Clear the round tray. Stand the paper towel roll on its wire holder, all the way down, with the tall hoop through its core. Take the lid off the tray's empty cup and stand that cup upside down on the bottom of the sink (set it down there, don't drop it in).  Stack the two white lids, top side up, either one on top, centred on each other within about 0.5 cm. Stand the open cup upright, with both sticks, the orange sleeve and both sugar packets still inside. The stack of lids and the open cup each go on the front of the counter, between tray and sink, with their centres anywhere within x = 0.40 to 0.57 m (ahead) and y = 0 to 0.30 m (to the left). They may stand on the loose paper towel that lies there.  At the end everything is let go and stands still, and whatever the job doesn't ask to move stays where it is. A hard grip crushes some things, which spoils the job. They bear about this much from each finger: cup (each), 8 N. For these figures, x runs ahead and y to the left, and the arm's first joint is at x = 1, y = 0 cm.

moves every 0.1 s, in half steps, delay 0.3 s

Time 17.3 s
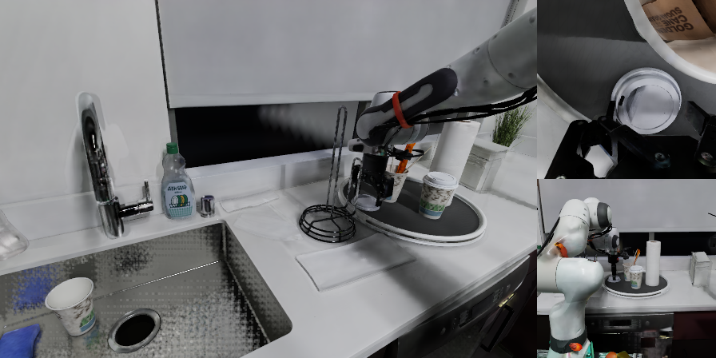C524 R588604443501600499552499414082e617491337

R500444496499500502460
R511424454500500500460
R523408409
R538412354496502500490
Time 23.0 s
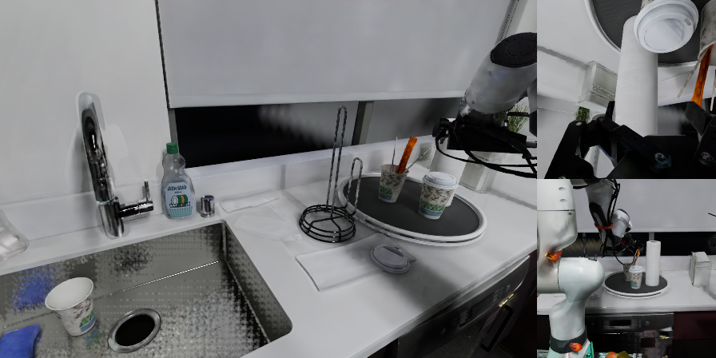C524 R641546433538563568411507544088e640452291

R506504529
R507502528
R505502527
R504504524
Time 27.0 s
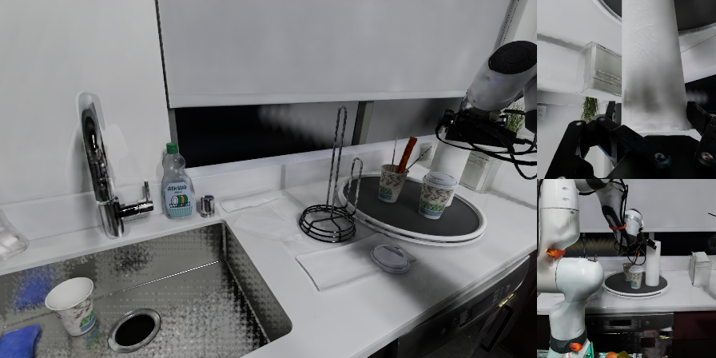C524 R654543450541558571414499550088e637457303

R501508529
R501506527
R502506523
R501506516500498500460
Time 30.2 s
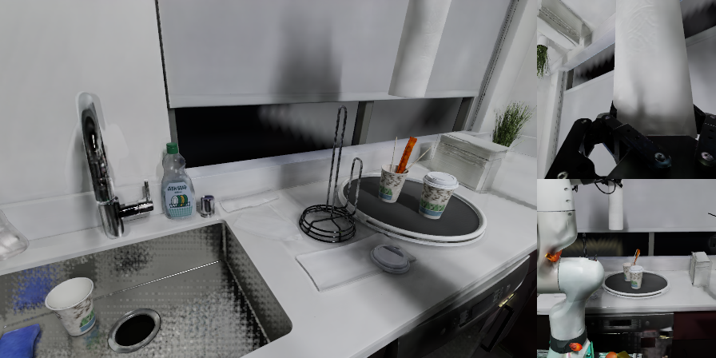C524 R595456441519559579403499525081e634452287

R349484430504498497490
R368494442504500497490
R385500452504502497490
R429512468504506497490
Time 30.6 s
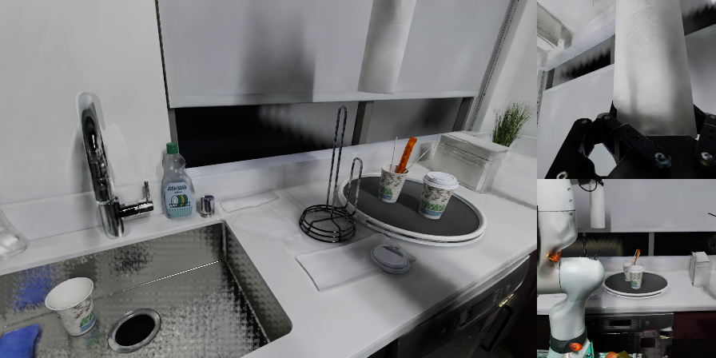C524 R569454429512559580401499515081e630452286

R461520479503508499490
R491514487503510499490
R507502490503510499490
R512492488504510497490
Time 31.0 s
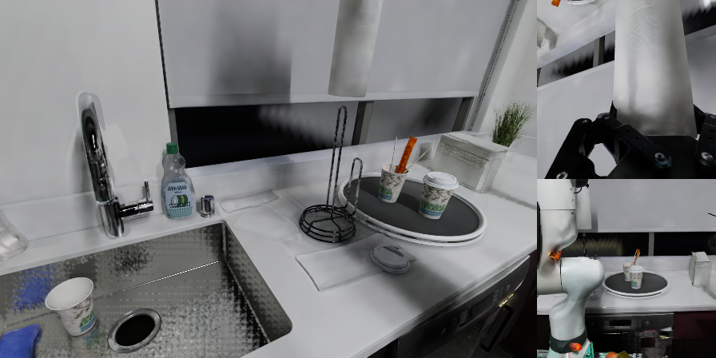C524 R550457423508559581401500511081e625453288

R513488486505508498490
R513486486505508498490
R514488485503508499490
R512490484503508499490
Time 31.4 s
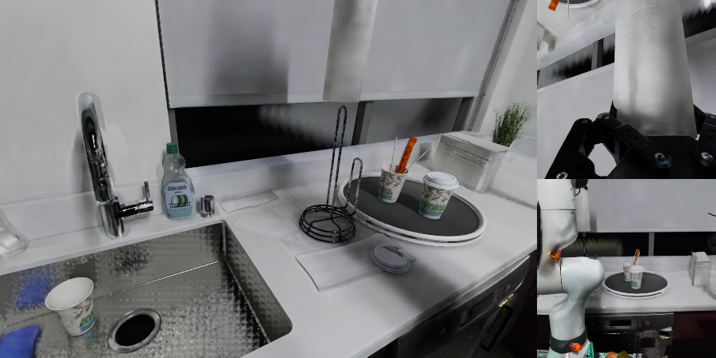C524 R549459423509559580401500511081e624454289

R510492485501506498490
R506494487
R504496491
R504500497
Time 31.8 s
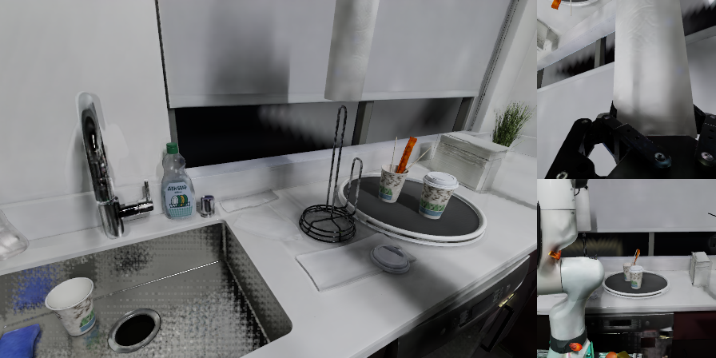C524 R550458423511558581401500514081e624454289

hold
R502504501
R501504503
R499504502
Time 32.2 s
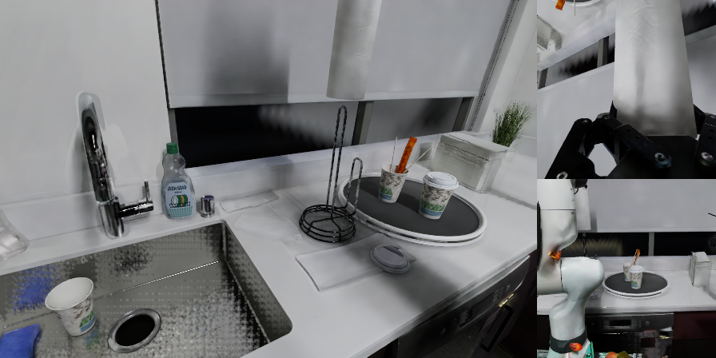C524 R550457421512557581401500515081e625453288

R499504502
R499504502
hold
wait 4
R499516502
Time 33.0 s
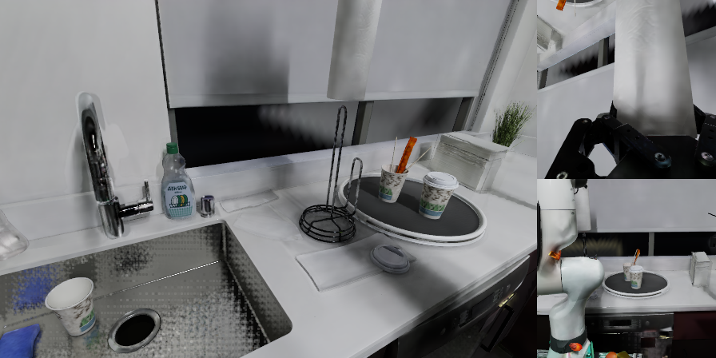C524 R550458421513558581401500515081e625453288

R499534502
R499548502
R496556503
R497558501
R500560500
R503588499503498504490
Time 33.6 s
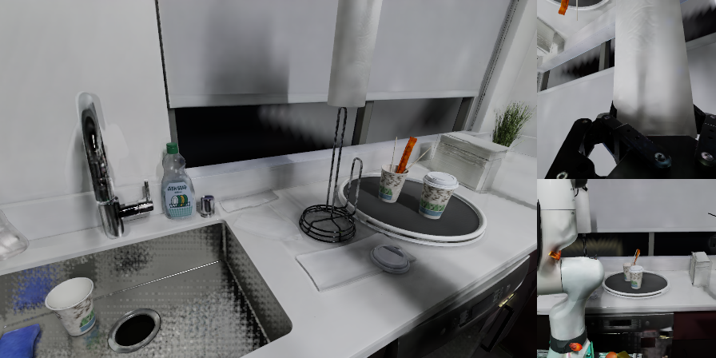C524 R550463421514559580401502516081e625453288

R506612496503498504490
R507642494503498504490
R508658493502496505490
R509666491502496505490
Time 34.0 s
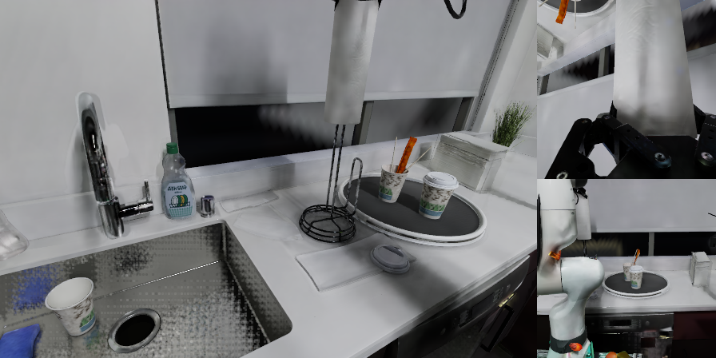C524 R549474422514559580401502516081e625453288

R510666489502496505490
R508664488502496505490
R504664491502498505490
R500650496499498506490
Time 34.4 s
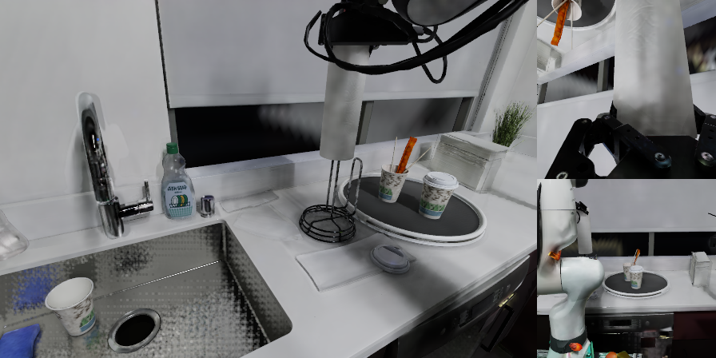C524 R549498422515558580401503516081e626453288

R498634499499498506490
R496602503499496506490
R496576505499496506490
R495556506499498506490
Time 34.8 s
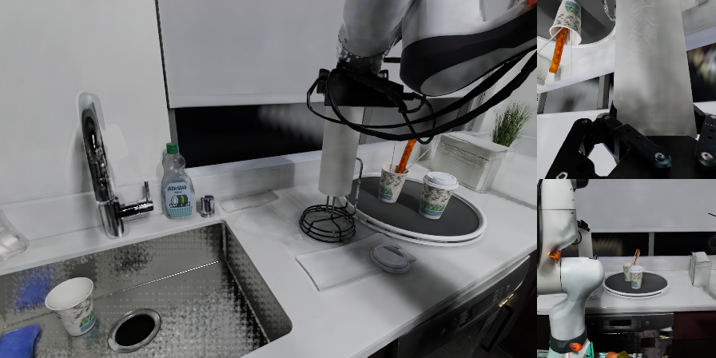C524 R551522420515558580401503516081e625454290

R493546506
R493530506
R493518506
R493508506
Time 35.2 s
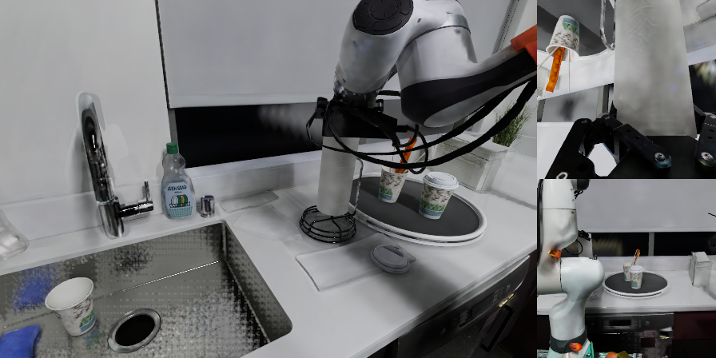C524 R551535420514558580401502516081e623455293

R493502506
R495500506
R497500505
hold
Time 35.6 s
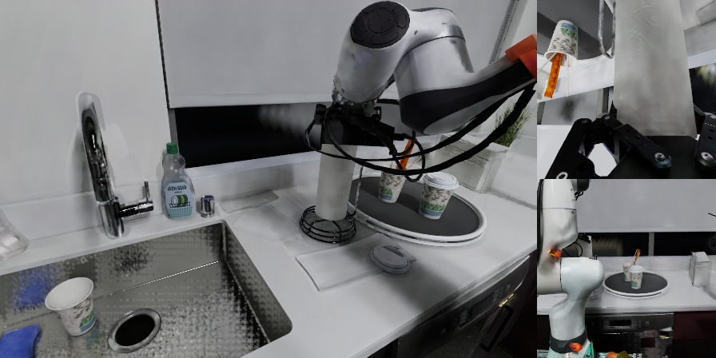C524 R551538420514558580401501516081e622456294

hold
hold
hold
R497500501501500498514
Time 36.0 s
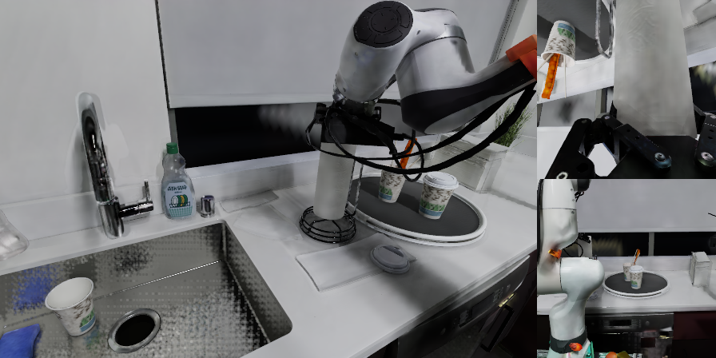C524 R551538421512559580401500515081e622456294

R497500501501500498507
R493498468500500500507
R487496434
R498496393498500499500
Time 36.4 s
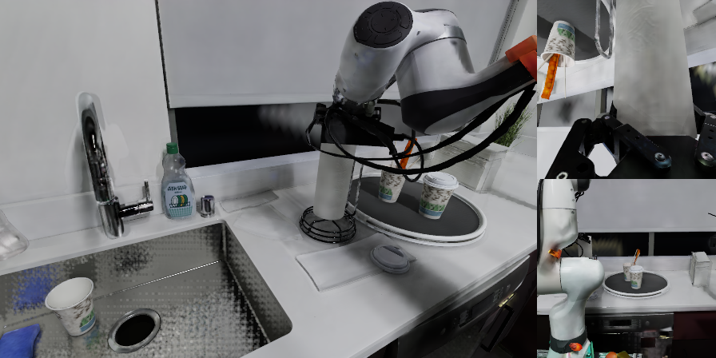C524 R551538421512559580401500515083e622456294

R518496360495500497500
R588502371481500493500
R651510392469500490500
R698518442455494487500
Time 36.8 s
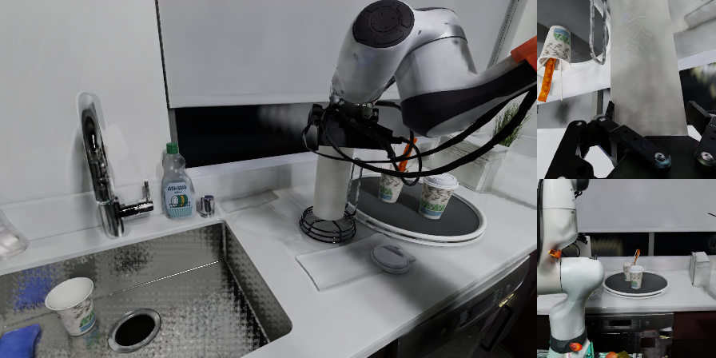C524 R547539415510559580401499513088e623455292

R715526481448488488500
R711532514444484493500
R697538534441482494500
R676542548440478496500
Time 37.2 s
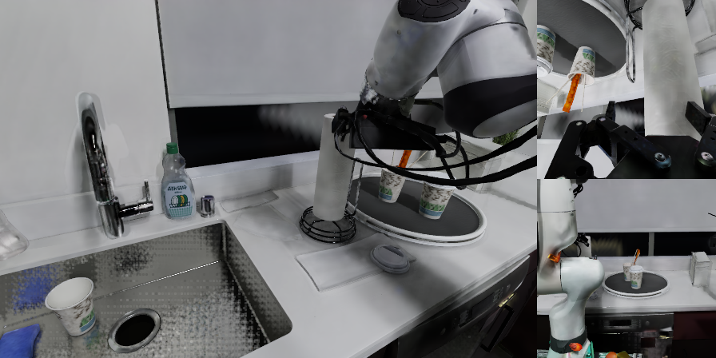C524 R563541404512570571401505512088e632451282

R660544559442476497500
R653544570441474498500
R650548580438476495500
R643552586437476497500
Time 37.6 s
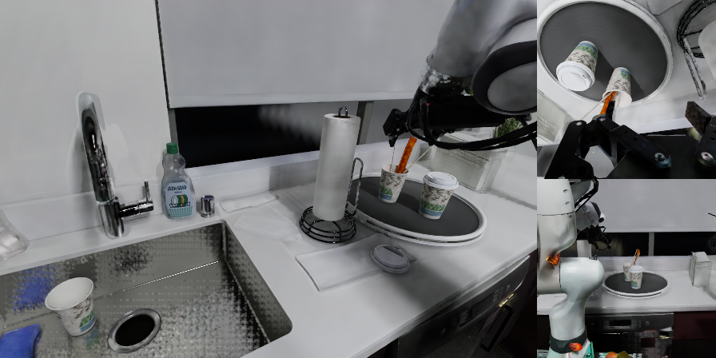C524 R595545411510587549401509504088e639451281

R636554591438474499500
R605574581448478502500
R578592568457480502500
R532598544470486503500
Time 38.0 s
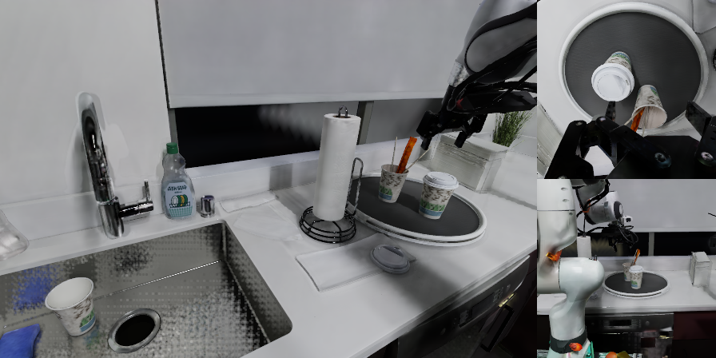C524 R622550421507597524401510492088e637453293

R500594522479490503500
R481560507487492505500
R476528500490494506500
R477504498495494506500
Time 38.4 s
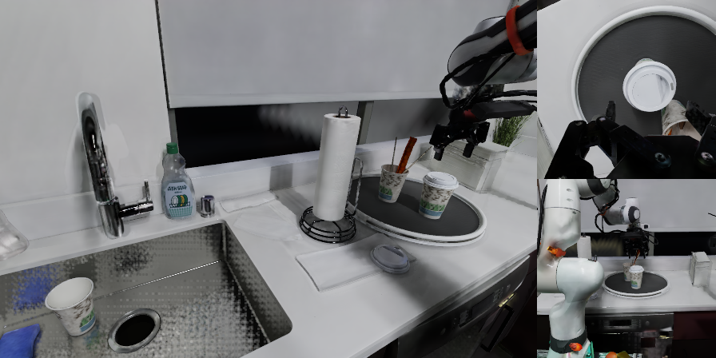C524 R637562431507599507402509484088e632461310

R479494497495496506500
R481494493495496506500
R482498491494496508500
R485500489495496506500
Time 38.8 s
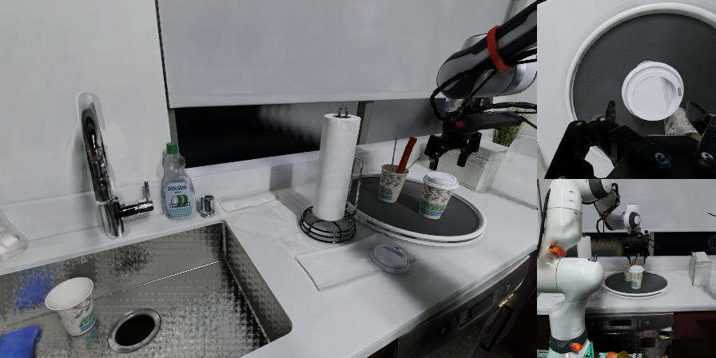C524 R637568432508600505402509483088e630464315

R491500491496498505500
R496500494
hold
hold
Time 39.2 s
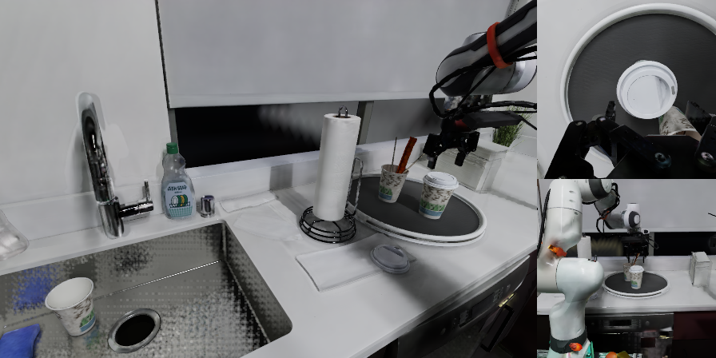C524 R635568432506600504402506481088e630464315

hold
hold
hold
hold
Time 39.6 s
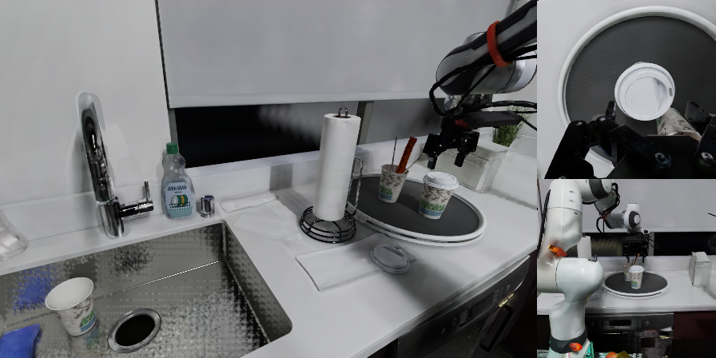C524 R634568431505600503402505481088e630464315

R503520499
R505538498
R505550498
R505558498
R503544504
R502530505
R501516507
R502508505506500501500
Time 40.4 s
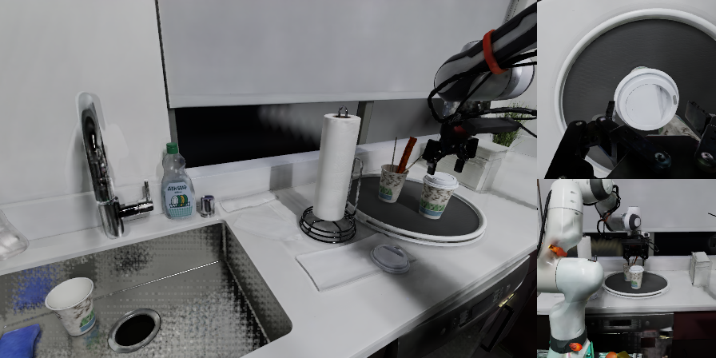C524 R635573430505600500402505481088e630466317

R502506505506500501500
R502506505506500501500
R501506503
R500506500
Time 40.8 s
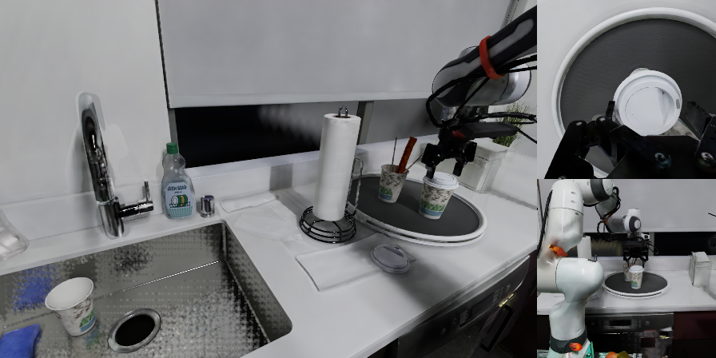C524 R635575430505600500402505481088e630466318

hold
hold
R499496497
R499496497
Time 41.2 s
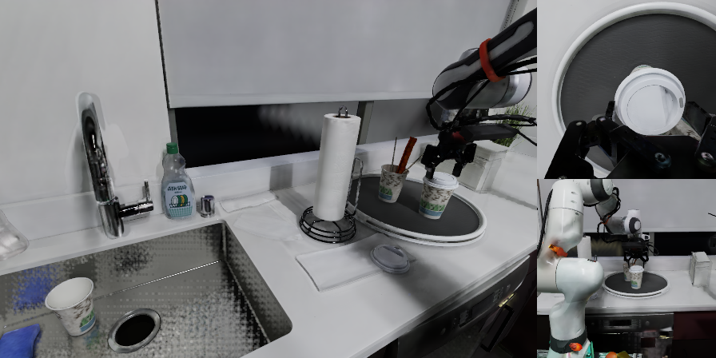C524 R635576431505600502402505481088e630466318

R499496497
R499496497
R499496497
R499496497
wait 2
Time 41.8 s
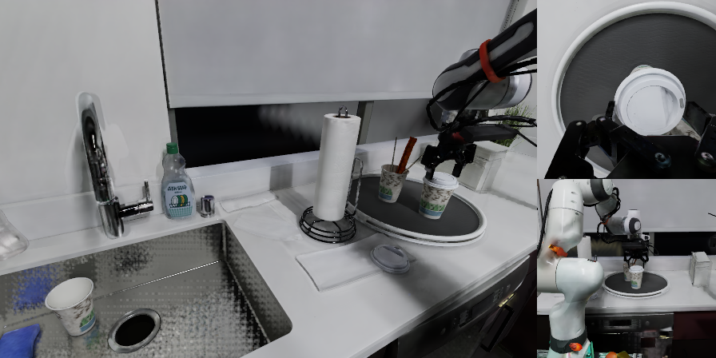C524 R635576431505600503402505481088e630466318

hold
hold
hold
hold
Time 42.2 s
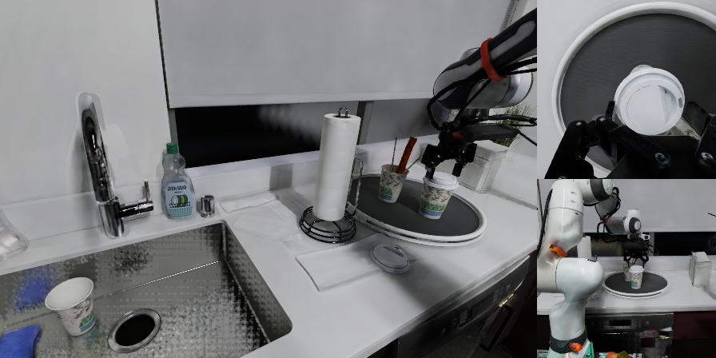C524 R635576431505600503402505481088e630466317

R500500500498500499460
R500500500498500499460
R500500500498500499460
R500500500498500499460
R493476497498496499460
R484450492498492499460
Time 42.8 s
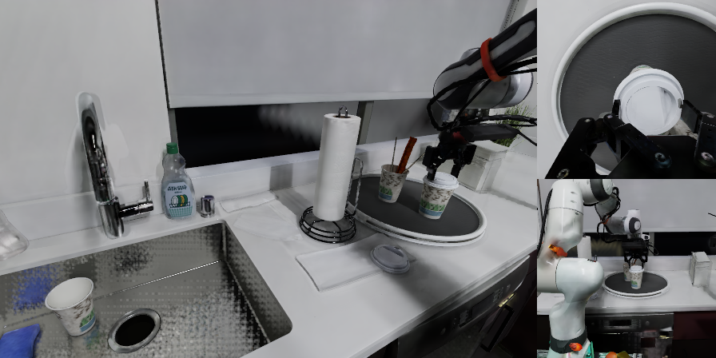C524 R635576431505600503402505481076e630466317

R442454473498472499460
R407464454496452500490
R372486435494434499490
R356508421495424497490
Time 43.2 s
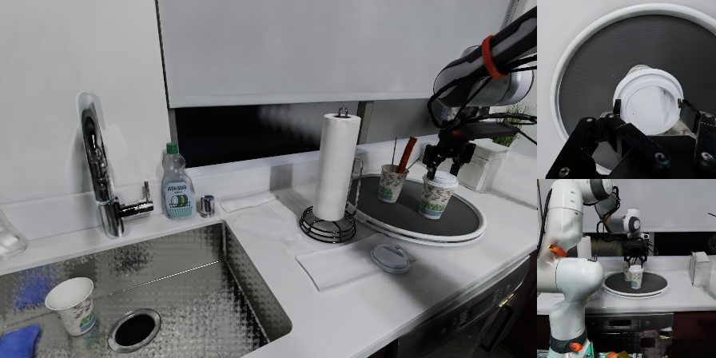C524 R633574430504600503402504478074e630465316

R352518414495420497490
R357522414496418498490
R373520426498424499490
R388516438502430501490
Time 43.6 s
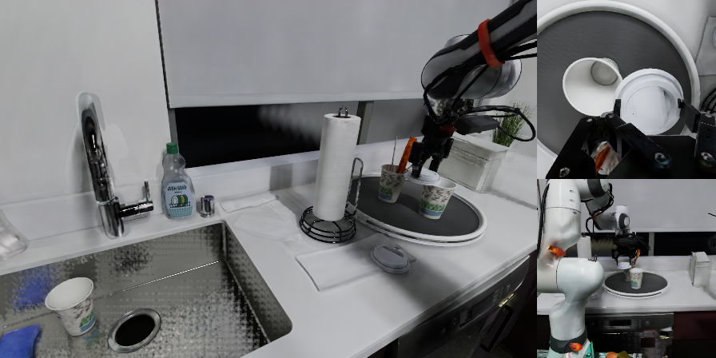C524 R613571423501600501414501449074e628462311

R417512456504446500490
R441510470504458500490
R473506487505474498490
R494502499505486498490
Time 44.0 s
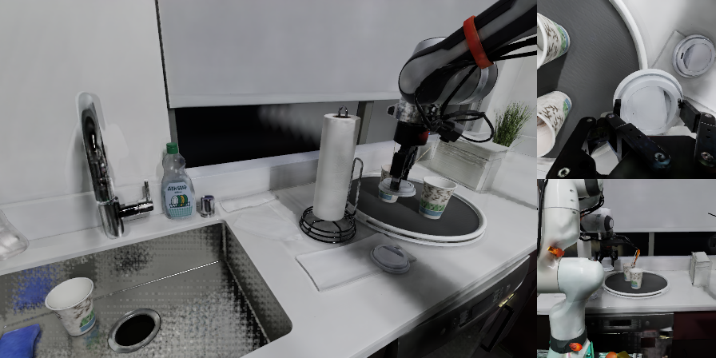C524 R591574410499600497439498421074e625460307

R506500507506492496490
R509500509506496496490
R509500509506498496490
R507500508505498498490
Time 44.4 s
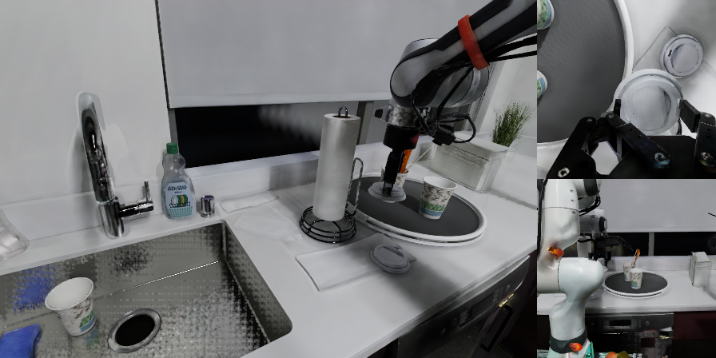C524 R584575407499600497451497413074e624460306

R506500505
R505500504
R504500502
hold
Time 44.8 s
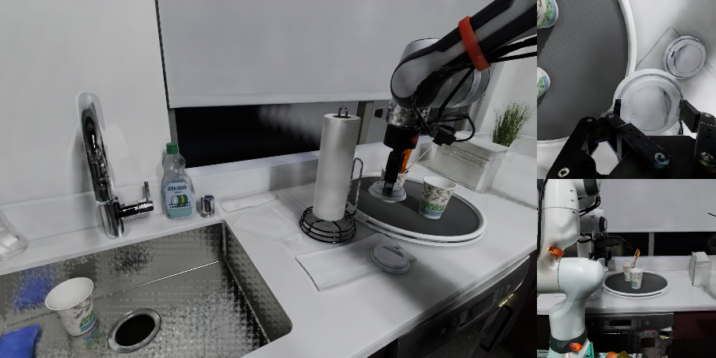C524 R585575407500600499452499412074e624460306

hold
hold
hold
hold
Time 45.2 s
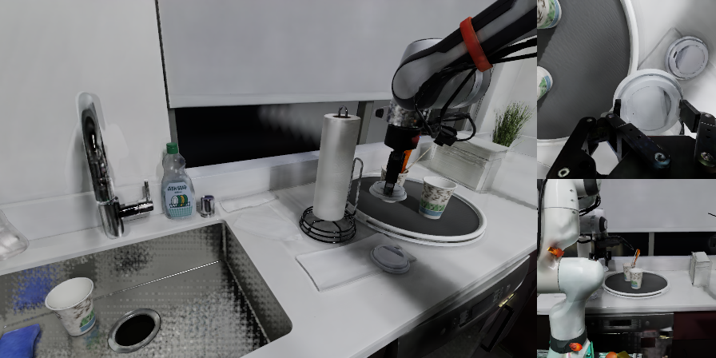C524 R585575408500600500452500412074e625460306

hold
R495520469
R493540439
R487568392
R485588355
R485598351
R488600362
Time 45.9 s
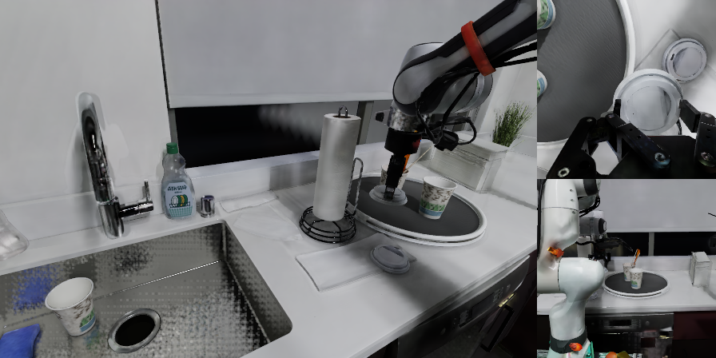C524 R585578404500600499453499412074e625459304

R495588407
R502578450
R503562484
R499556502
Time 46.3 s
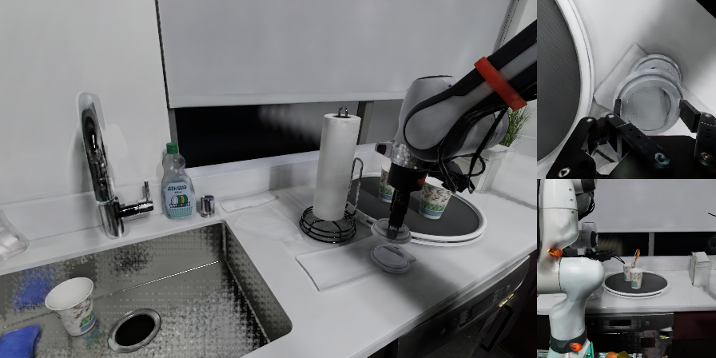C524 R582594384500600499454499411074e624457300

R496542509
R493530510
R493518510
R492512512
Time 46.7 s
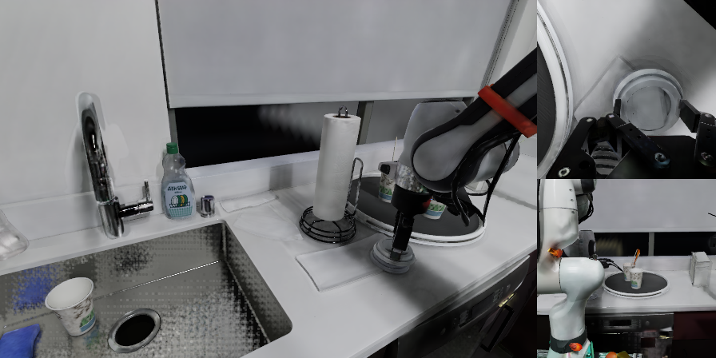C524 R583602379500600500454500411074e623458301

R492510512
R492510512
R493508510
R493508510
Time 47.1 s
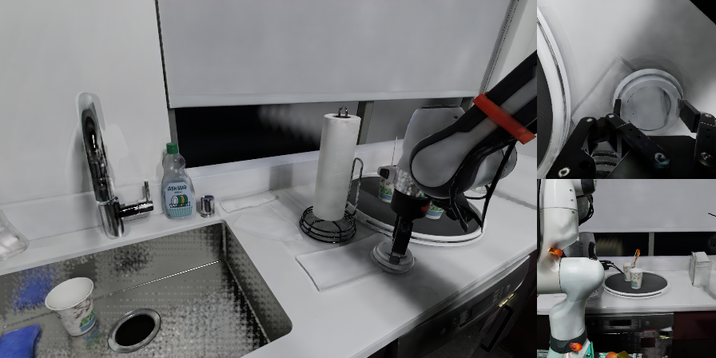C524 R584604379500600500454500411074e622459303

R496506509
R497502505
hold
hold
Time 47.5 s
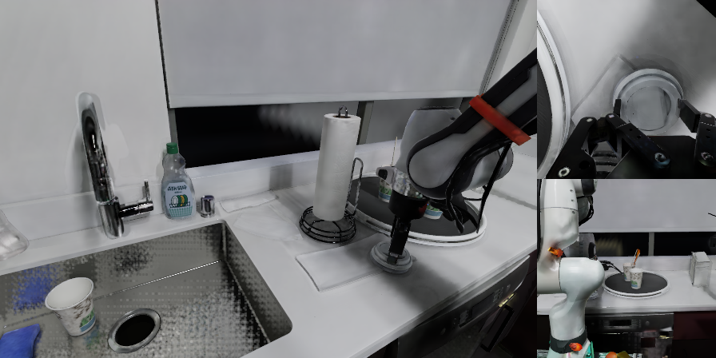C524 R583605379500600500452500412074e622460304

hold
R502498496
R502498496
R502498496
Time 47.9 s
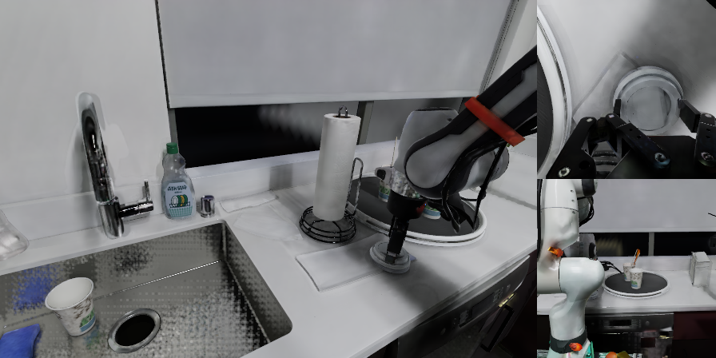C524 R582605380500600500452500412074e621460305

R502498496
R502498496
R502498496
R502498496
R502498496
R502498496
R502498496
R502498496
R502498496
R502498496500500500514
R502498496500500500514
R503468499501498498514
R503438499503498499509
R517412524515474492500
R530398548529448485500
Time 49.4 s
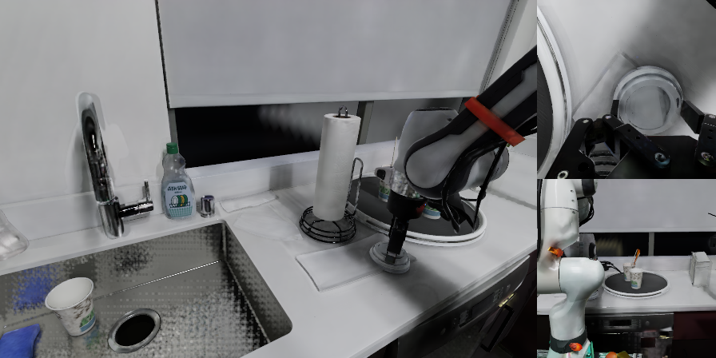C524 R582605380500600500452500412084e622460304

R545410568539426474500
R552430576541414469500
R552446582542410462500
R547458587542406458500
